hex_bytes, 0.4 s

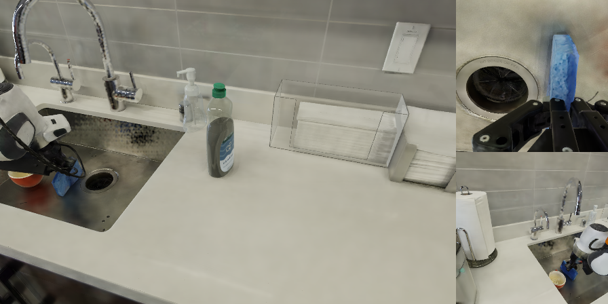R -511 623 706, 4 97 24, -99 0 17, 4. Camera 494, 0 60 80, 100 1 0

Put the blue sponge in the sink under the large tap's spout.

800800800800800800F26
